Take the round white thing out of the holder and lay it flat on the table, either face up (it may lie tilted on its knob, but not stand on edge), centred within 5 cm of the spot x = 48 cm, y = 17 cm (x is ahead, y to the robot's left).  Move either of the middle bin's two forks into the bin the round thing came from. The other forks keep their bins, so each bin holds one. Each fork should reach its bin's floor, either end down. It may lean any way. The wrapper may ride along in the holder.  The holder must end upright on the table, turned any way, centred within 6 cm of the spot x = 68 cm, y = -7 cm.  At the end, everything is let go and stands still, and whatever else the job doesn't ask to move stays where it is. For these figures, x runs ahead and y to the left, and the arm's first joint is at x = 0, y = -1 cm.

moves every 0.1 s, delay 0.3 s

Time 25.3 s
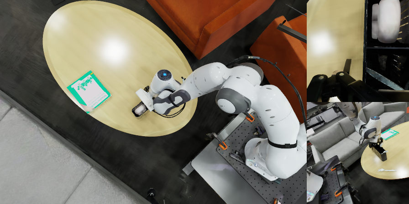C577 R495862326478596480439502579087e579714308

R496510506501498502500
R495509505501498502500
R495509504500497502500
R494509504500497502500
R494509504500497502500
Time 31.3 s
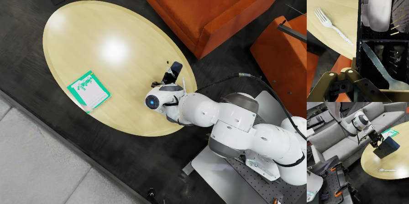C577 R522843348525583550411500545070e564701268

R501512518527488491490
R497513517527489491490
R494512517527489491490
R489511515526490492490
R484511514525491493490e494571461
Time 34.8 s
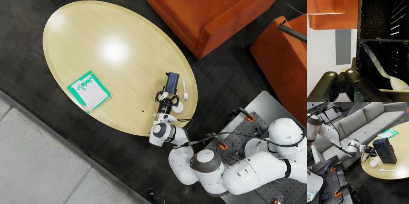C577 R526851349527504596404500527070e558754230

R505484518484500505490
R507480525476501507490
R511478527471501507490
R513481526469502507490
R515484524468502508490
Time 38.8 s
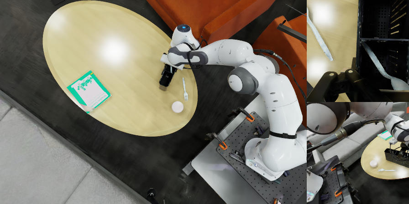C577 R527863381487595472409500542070e599730326

R496506500500502500519
R496506500500502500519
R497505500500502500519
R498504501500501499512
R500504501
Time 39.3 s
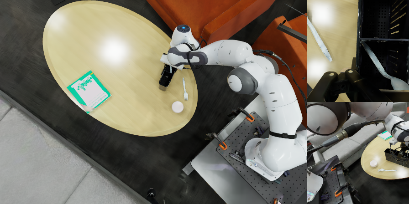C577 R527864381487595472409500542076e599731326

R501503500
R502502500
R502501500
R502500501
R502499501
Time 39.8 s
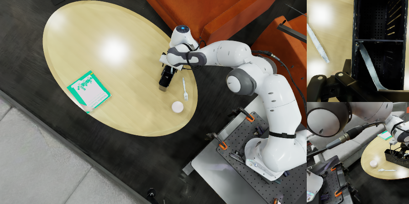C577 R526865381486595472410500543088e599732326

hold
hold
hold
hold
hold
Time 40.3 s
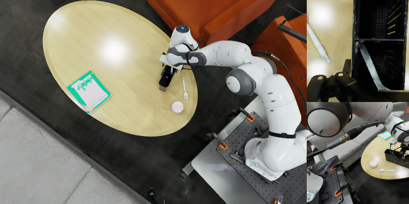C577 R526865381487595472410500543088e598732325

hold
R500478497
R498458494
R501444488
R506437479
R514448471506495499500
R521462466511491498500
R528478463517488498500
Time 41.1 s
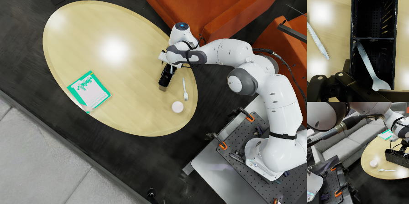C577 R524855382487596474410500543088e598724324

R535489462521485497500
R538494460523484496500
R538495458523484496500
R536496458523484497500
R533497457523484498500
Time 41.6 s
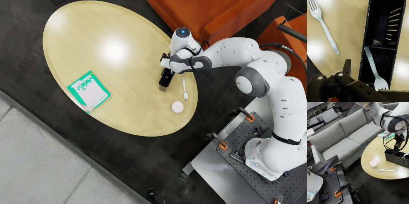C577 R530848374493599490405497531088e597706318

R531502455520485499486
R529507452518486499486
R524508455513488500488e455495447
R521513456512489500485
R519519458511489500486
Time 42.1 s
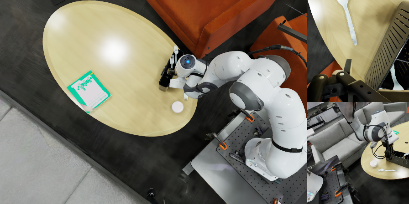C577 R540850365499599516401497514081e588697306

R519525462510490501488
R515523470507493501500
R515522475506494501486
R514520480505494501486
R514518481505494501487
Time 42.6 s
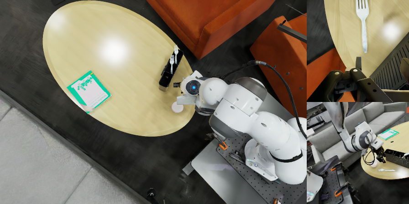C577 R547856351499594533400499500060e568702284

R514517481504495501500
R513515482503495501500
R512513483503496501500
R512511484502496501500
R513511485502497501500
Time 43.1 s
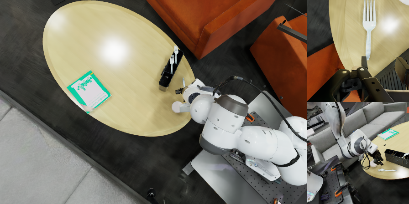C577 R549861347498591540400500495046e560712272

R513511484501497501500
R513510485501497501500
R512508487
R511505489
R510504490
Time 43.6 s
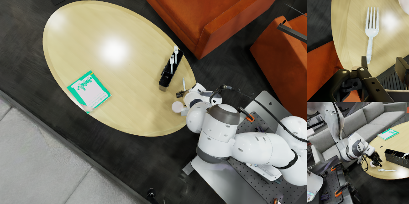C577 R550864345497590544400501492046e556717266

R510503491
R509503492
R506503493
R502502495
R499502496
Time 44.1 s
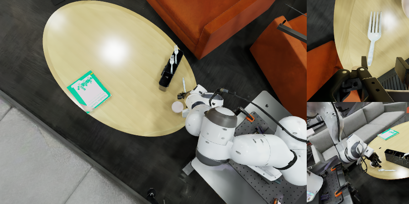C577 R552864343496590544400500491046e556720264

R498501497
R498501499
hold
hold
hold
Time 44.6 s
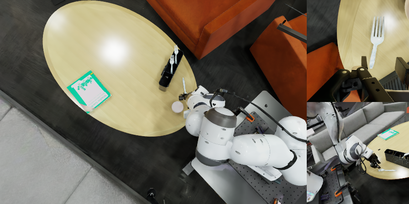C577 R553865342496590544400500491046e555721264

R499512504
R498523506
R498531509
R499529510
R499528510
R498525510
R497522508
R497520507
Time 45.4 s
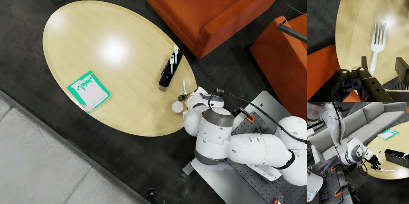C577 R553872342496590544400501490046e555726265

R497518506
R497517506
R497516506
R498513506
R498512505
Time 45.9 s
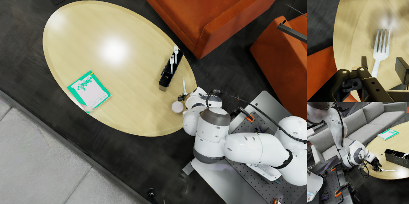C577 R553877344496590544401501490046e554731266

R499512505
R499510504
R499509504e502505510
R499507504e502504510
R498506503
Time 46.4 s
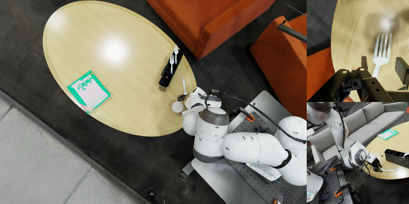C577 R553879344496590544401501490046e554734267

R498505503
R498504503
R499503503500499500460
R500503502500499500460
R500502501500499500460
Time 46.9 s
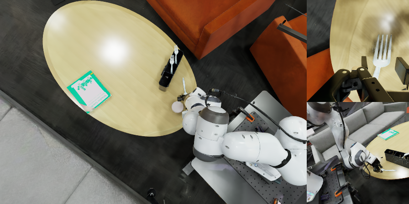C577 R553880344496590544400500491046e555735268

R500502500500500500467
R500501500500500500476
R500501499500500500476
R500501499500500500476
hold
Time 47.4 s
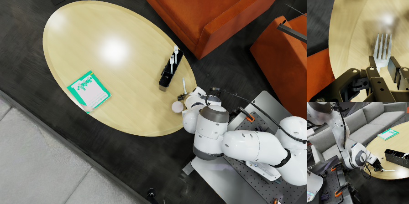C577 R552881345495590544401500490025e555734270

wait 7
R499486500499500500490
R499472500498501500490
R496454500490503500490
R495438500483505500490
R497425500476508500490
R497416501473509500490
R500428500480506500490
R500430499482504500490
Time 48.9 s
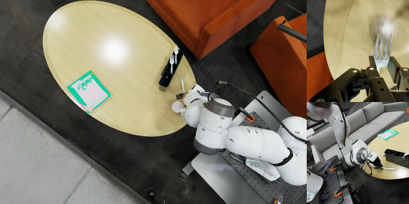C577 R549874345495594534400497493025e562722280

R506450491487502498490
R503454483483502497490
R506466484487501496490
R503458488484502497490
R500451494481504497490
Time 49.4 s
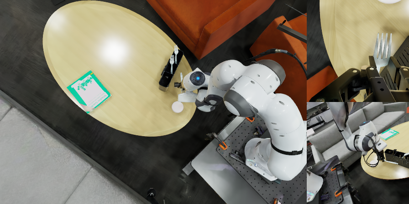C577 R544853349493599512400492503025e588695304

R493445497477505497490
R488442500475505498490
R484446500475505498490
R480452497474505498490e514502507
R474465497474505498490
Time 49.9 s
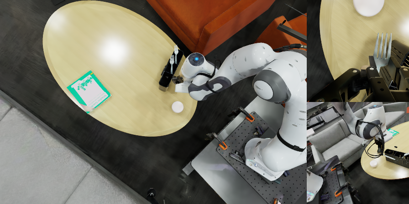C577 R539839349491599491401492510025e607688312

R469478498476504498490
R472491498480503498490
R475503498482502498490
R480509498485502497490
R483511497487501497490
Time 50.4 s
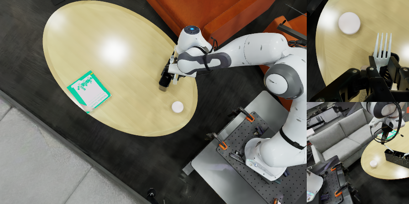C577 R528820352486592463402494521025e613690315

R485510496489501496490
R488507495491500496490
R490505494492500495490
R493504494493500495490
R494504493494500495490
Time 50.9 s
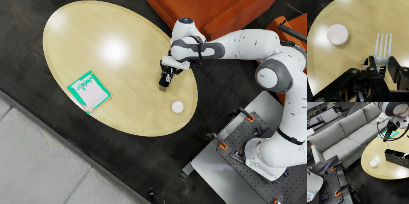C577 R520822354482586452403494525025e611700321

R495505493494500494490
R497505492494500494490
R499504491495500494490
R502504491496500494490
R504503490497499493490
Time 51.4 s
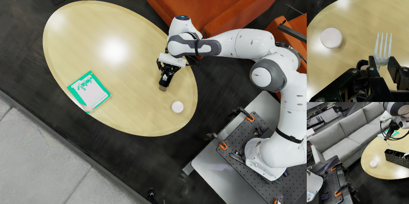C577 R516822356481583448404494526025e609705323

R505502489497499493490
R506502489498499493490
R505503492499500494490
R505504496500500495490
R505503499500500496490
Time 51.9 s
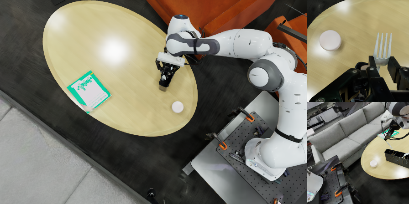C577 R515822355482582445403495525025e608707324

R505501501
R503500502
R502499502
R502500501
hold
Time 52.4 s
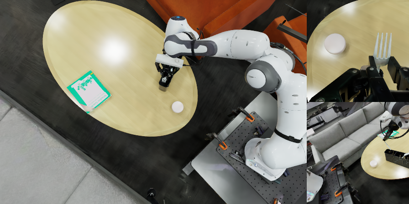C577 R516823353486582444403500526025e606708323

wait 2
R502515502
R502529504
R502535505
R499544507
R496547510
R494545511502499503490
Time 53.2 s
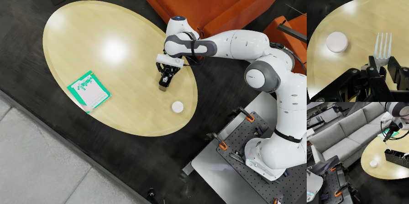C577 R518827353487582444403503526025e605710324

R492541512503499504490
R492535511503499504490
R492529511503499504490
R492524510503499504490
R493521509503499504490
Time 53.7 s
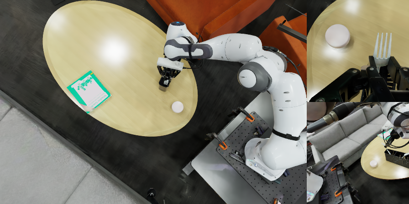C577 R519841355488581443404504526025e603719326

R493519509503499504490
R494519508502499504490
R494518508502498504490
R494517507502498504490
R495517506502498504490
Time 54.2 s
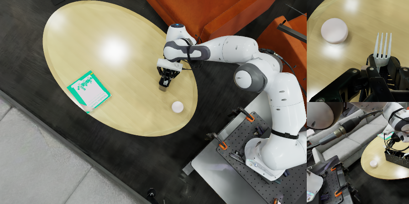C577 R519846356488581443404504527025e602724326

R495514506502499503490
R495511505502499503490
R495508505503499503524
R495507505503498503524
R495507505503498503524
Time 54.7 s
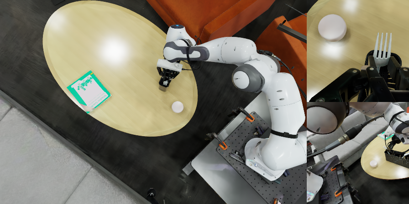C577 R519849356487581443404503527025e601727326

R496507504502498503516
R496507504502499503507
R497506503
R499504502
hold
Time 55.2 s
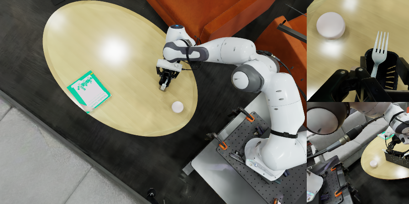C577 R518850357487582444403501525049e601728326

hold
hold
hold
hold
hold
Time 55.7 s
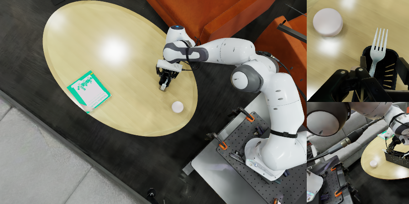C577 R518851358486582445403500525049e601728326

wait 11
R500499498
R500499498
R500499498
R500499498
R500499498
R500499498
R500499498
hold
hold
hold
hold
hold
R501479502
R502459504
R507452496504500498508
R514452486508501496508
R522468470513501494519
R527483459518501493513
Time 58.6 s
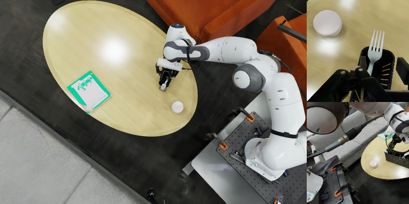C577 R517844359484583446403498525050e602722326

R527493460517501493511
R531500459518501493515
R532503462521502493514
R527503472519502494512
R524508472518502494506
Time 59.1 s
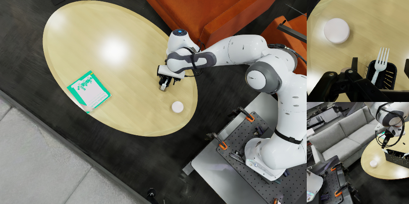C577 R521837349488590459403499525071e605704321

R522512474517502495505
R518514479515501496500
R515521481513501497500
R512527484513501497500
R510530486512501497500e462506477
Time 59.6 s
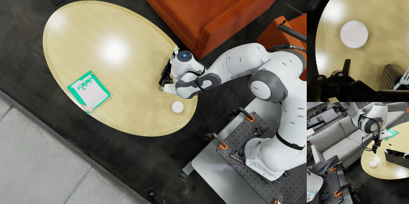C577 R532843334495598479403500526088e601691311

R504523491509501498500
R500522493508501499500
R497521497508501499500
R498522499507501500500
R497522499506500500500
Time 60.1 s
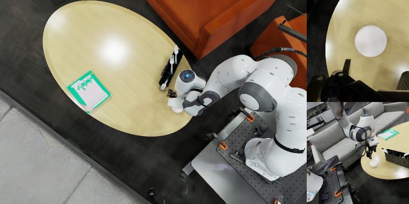C577 R538852326499599490404501526088e592691305

R496520500505500500500
R495518502505500500500
R494516503505500500500
R493515503505500500500
R493514502504500500500
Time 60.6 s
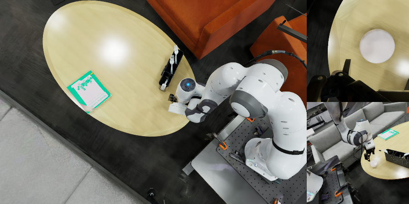C577 R540857323500600495404501527088e586693301

R493514502504500500500
R493512503504500500500
R493510505503500500500
R492508506
R491506507
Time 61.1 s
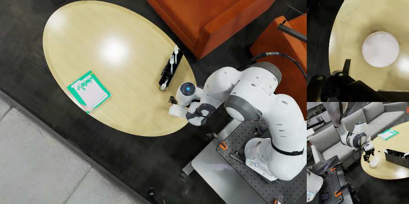C577 R541860321500600497404501528088e582695299

R491506507
R491506507
R491506506
R492506505
R494505504
R497503503
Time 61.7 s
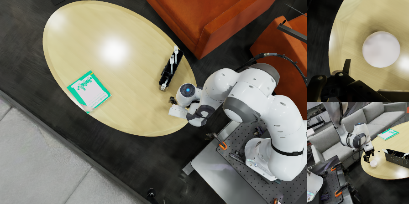C577 R540861322500600499404501528088e581696298

R499501502
hold
hold
R501498499
R501498499
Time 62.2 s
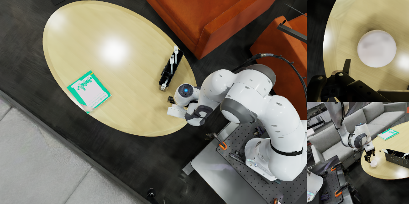C577 R538862323500600500404500528088e579698298

R501498499
R501498499
R501498499
R501498499
R501498499
R501498499
R501498499
R501498499
R501498499
R501498499
R500513500
R500525500
R499532500
R498538502
R496538504
R495535506
R494531506
R494527506
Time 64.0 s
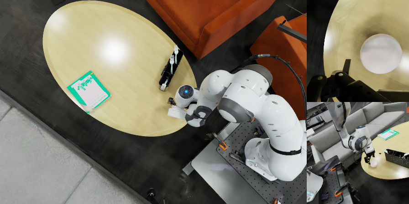C577 R540869322501600499404501528088e578702300

R494523506
R495522505
R495520505
R496520504
R496519504
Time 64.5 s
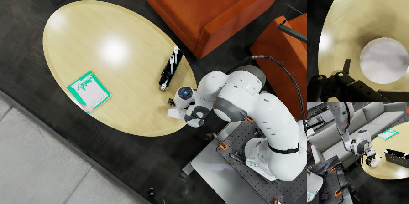C577 R539875322500600498404501528088e576709301

R496517504
R496514504
R496512504
R496511504
R497510504
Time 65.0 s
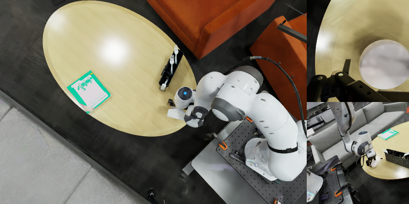C577 R539878322500600498404501528088e575711302

R497510504
R497509503502499500460
R498507502501500500460
R499504501501500500460
R499501501500500500460
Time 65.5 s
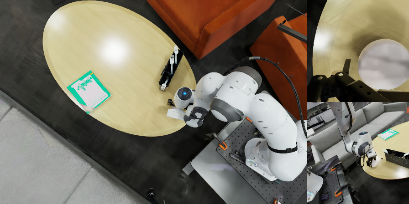C577 R539879323500600499404500527086e574713301

R500501501500500500460
R500501501500500500460
R500501501500500500460
hold
hold
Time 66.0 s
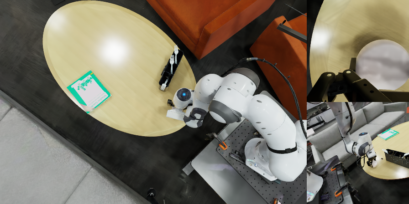C577 R538880323500600500404500527074e573714300

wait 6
R500491499
R499481498
R490475490
R481469481
R473471470
R470476462
R479482466498501497490
R483488469498502497490
R486491475498502497490
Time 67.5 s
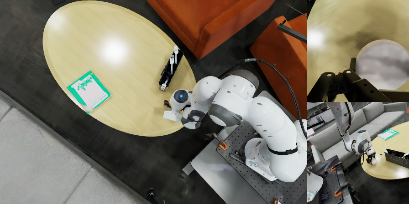C577 R531876320498600502403497526074e571712297

R487493479498502497490
R491494484498501497490
R495499488498501497490
R499504491498501497490
R501507493498502497490
